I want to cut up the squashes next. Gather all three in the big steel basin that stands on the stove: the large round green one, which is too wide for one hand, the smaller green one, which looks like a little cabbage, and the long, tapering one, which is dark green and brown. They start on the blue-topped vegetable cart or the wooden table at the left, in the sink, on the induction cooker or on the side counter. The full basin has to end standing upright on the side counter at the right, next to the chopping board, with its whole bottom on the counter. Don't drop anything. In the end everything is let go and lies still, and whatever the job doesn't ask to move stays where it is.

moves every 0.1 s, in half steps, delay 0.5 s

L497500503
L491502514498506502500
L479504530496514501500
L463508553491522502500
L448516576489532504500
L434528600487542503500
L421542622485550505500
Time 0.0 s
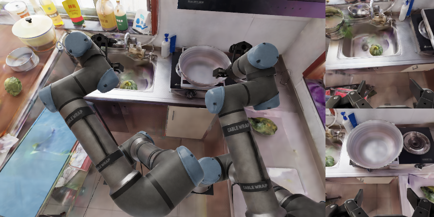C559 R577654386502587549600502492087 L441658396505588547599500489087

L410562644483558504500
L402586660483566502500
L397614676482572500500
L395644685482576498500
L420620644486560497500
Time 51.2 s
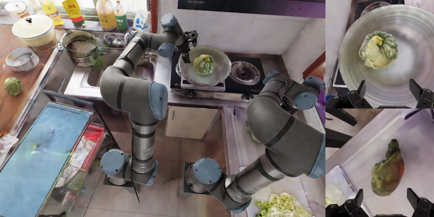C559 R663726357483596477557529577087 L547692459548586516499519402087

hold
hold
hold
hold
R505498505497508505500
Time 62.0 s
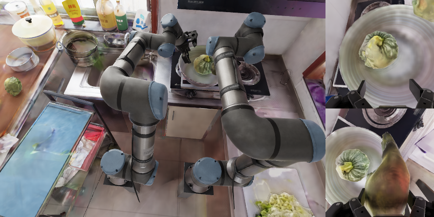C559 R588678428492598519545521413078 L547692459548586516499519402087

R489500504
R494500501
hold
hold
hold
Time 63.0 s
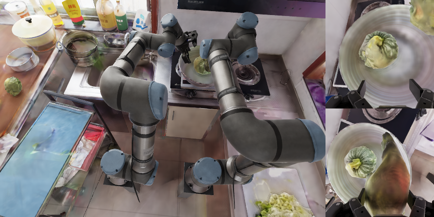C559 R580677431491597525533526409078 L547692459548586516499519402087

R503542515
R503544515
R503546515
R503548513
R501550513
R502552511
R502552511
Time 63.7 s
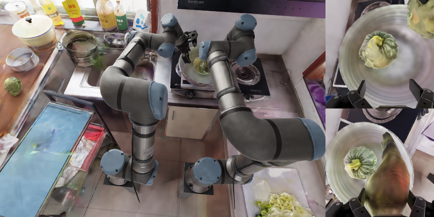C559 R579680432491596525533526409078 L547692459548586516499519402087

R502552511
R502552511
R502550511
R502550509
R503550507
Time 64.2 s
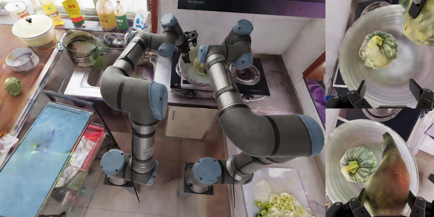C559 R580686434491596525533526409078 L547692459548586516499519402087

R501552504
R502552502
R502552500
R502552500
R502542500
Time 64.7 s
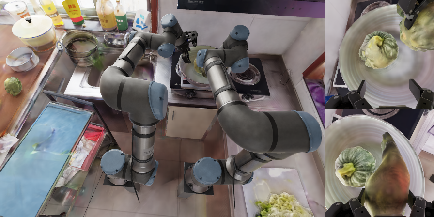C559 R580694436491596525533526409078 L547692459548586516499519402087

R502540500
R500540500
R500540500
R500540500
R500532500498500502514
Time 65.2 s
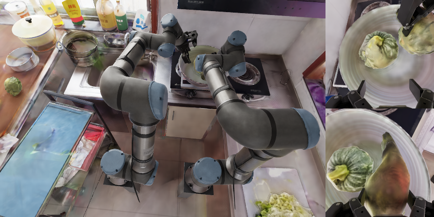C559 R580701436491596525533526409078 L547692459548586516499519402087

R500522500498500502509
R500514500498500500509
R502510500498500500509
R502506498498500500509
R502506498
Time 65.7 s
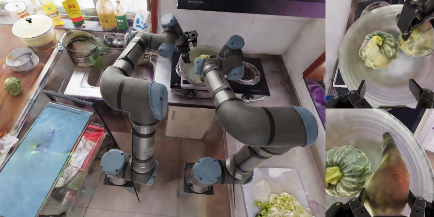C559 R580707436491596525533526409078 L547692459548586516499519402087

R500504498
hold
hold
hold
hold
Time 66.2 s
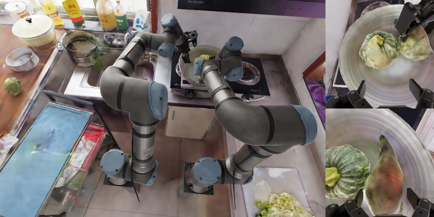C559 R580708436491597525533526409087 L547692459548586516499519402087

hold
R502478498
R504460493
R505436487
R506418481
R507400479
R507386477
R506388481
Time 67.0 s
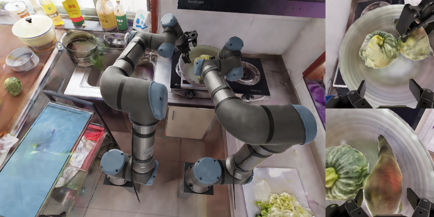C559 R580709436491597524533525409087 L547692459548586516499519402087

R506394483
R505422489
R504448493
R503472495
R501486496
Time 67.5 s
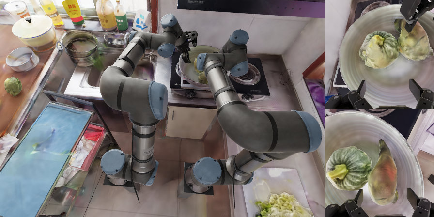C559 R581696433491597524533525409087 L547692459548586516499519402087

R500492498
R500496500
hold
hold
hold
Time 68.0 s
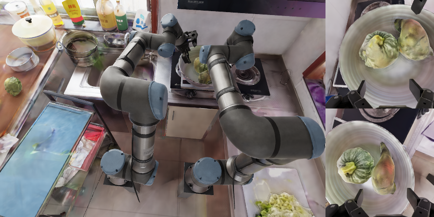C559 R582686432491597524533525409087 L547692459548586516499519402087

hold
R500502500502498500500
R503504503502494500500
R509506504502488500500
R515508507502480498500
R522510511502472498500
R529512515504464499500
R537512519507458497500
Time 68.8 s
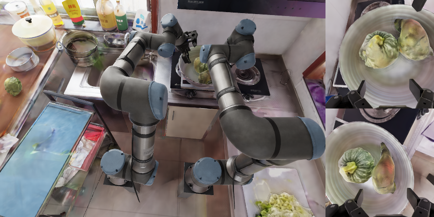C559 R582685432491597524533526409087 L547692459548586516499519402087

R542514522509452498500
R548516523511446498500
R553516526513442497500
R558518525515438497500
R562518526517436496500
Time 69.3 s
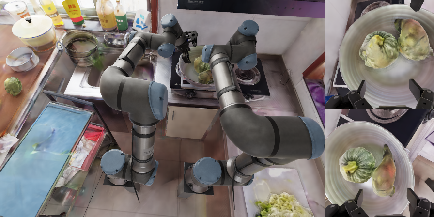C559 R584686433489596525543527414087 L547692459548586516499519402087

R566518525520434494500
R568518526520434494500
R570518524522434493500
R571518522524436493500
R571518520524438493500
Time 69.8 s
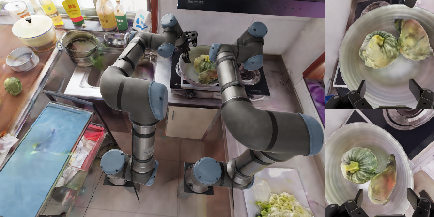C559 R591688436483595526566531431087 L547692459548586516499519402087

R568518517524442493500
R566516515524446493500
R560514514522450493500
R555512510520456492500
R547510509518462494500
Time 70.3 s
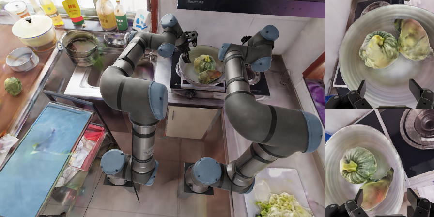C559 R602690440476592529586535462087 L547692459548586516499519402087

R538510506515470495500
R528508504511480496500
R518506504507488497500
R510504502504492499500
R506502501
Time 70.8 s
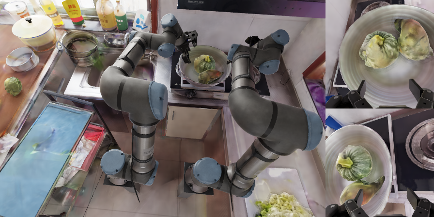C559 R611693442470590533594534491087 L547692459548586516499519402087

hold
hold
hold
hold
hold
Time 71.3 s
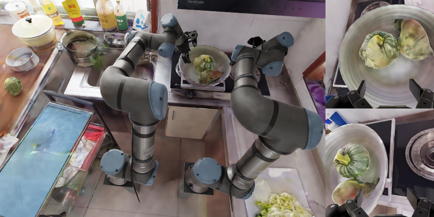C559 R615693443469588535595532503087 L547692459548586516499519402087

hold
L480502514498494502500
L421508552496478507500
L325518604492452517500
L204528657488422526500
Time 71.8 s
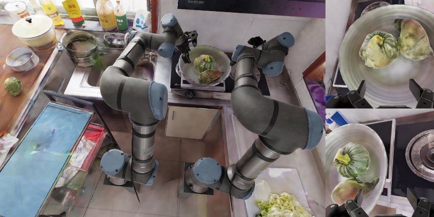C559 R615694443468588535594532504087 L547692459548586516499519402087

L235526637489430522500
L293520601492446517500
L213522609489428522500
L273516580492444519500
L131520599488412528500
L198516573489428522500
L265512551492444517500
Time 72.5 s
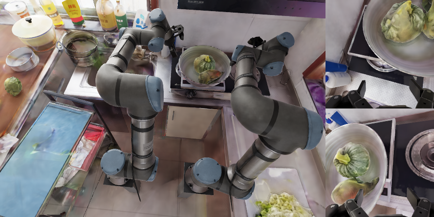C559 R615694443468588535594533504087 L520695474535591523522516404087

L151512540488418524500
L220508525492436519500
L273506516492448517500
L147504492490418524500
L213504489491434521500
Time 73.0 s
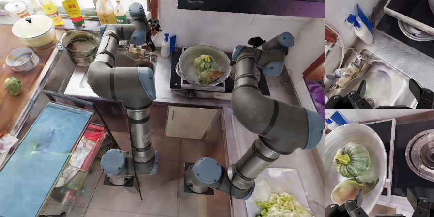C559 R615694443468588535594533504087 L479697488516595528553516416087

L267502486494446517500
L146498444490418524500
L216498448491434521500
L270498454495446515500
L164490399490420524500
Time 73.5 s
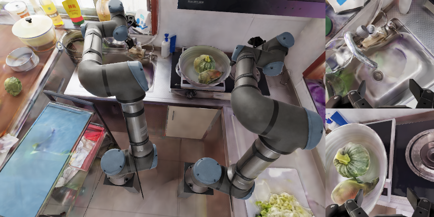C559 R615694443468588535594533504087 L437698492497597525576519438087

L232492415492436519500
L285492427494448517500
L194484365490424524500
L259488388493440521500
L308490407494452517500
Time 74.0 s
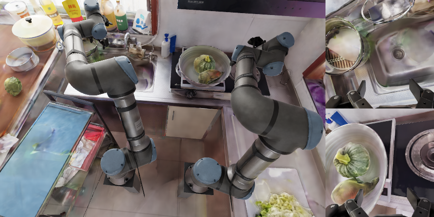C559 R615694443468588535594533504087 L393698486479596517591526466087

L237480346491432523500
L297484374494446519500
L226474307490426526500
L287480343491442521500
L263474305490432524500
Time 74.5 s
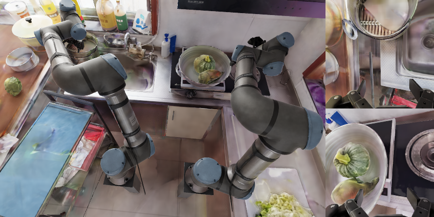C559 R615694443468588535594533504087 L353696472465593504593535497087

L327480350492450519500
L331478341492448519500
L364480365492458517500
L404486400495470511500
L439492435496480507500
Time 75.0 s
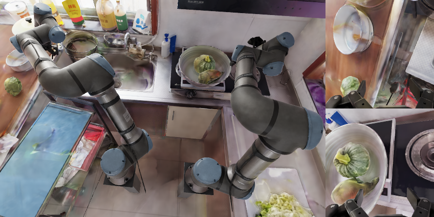C559 R615694443468588535594533504087 L318693450456589487585546524087

L467496464499490504500
L484498482500494502500
L492500492
L495500497
hold
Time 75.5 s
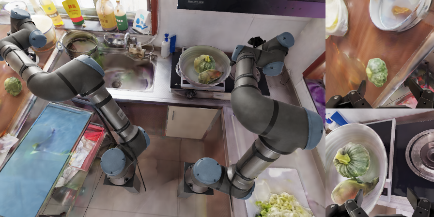C559 R615694443468588535594533504087 L295690428453584472573555542087

hold
hold
hold
hold
L497510495
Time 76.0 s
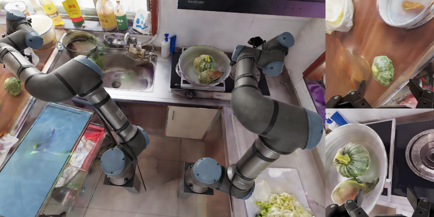C559 R615694443468588535594533504087 L292690425453583471570556544087

L490518490501498496500
L486528482503496495500
L482534480504494493500
L481538477504494493500
L481540477504494493500
L481540477504494493500
L481540477504494493500
L479540477504494493500
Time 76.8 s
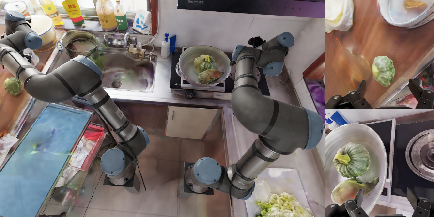C559 R615694443468588535594533504087 L290691424454584470570555545087

L479542475504492493500
L479540477504492493500
L481542477503494495500
L482542480503494495500
L482542480503496497500
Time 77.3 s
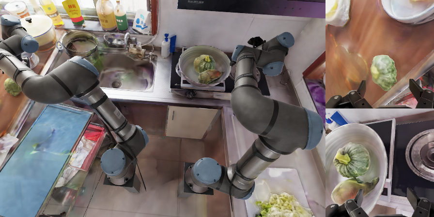C559 R615694443468588535594533504087 L287697420458586470571551548087

L482544480
L482544481501498496500
L482544481501498496500
L483540484
L485540484
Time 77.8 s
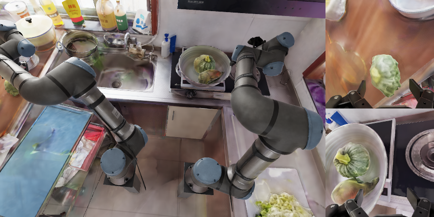C559 R615694443468588535594533504087 L284702417462588471571548552087

L485542484
L487540487
L486536489
L488534489
L490530492
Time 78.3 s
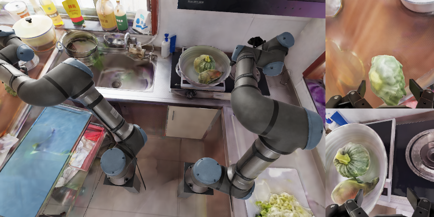C559 R615694443468588535594533504087 L281708414463588471571547553087

L490530492
L494522492500500498460
L495516495500500498460
L498510498500500498460
L500508498
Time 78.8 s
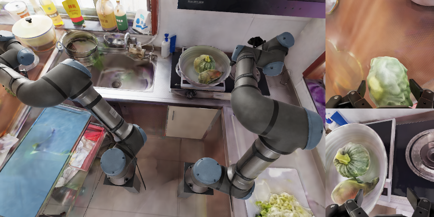C559 R615694443468588535594533504087 L279714412464588471571547553087

L500506498500500500460
L500506498500500500460
L500506498500500500460
L500506498
L500506498
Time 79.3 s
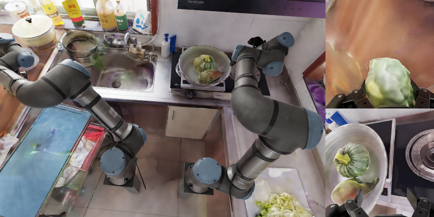C559 R615694443468588535594533504087 L278716411464589471571546553080

L500504498
L502504498
L505480497
L507456495
L529426480
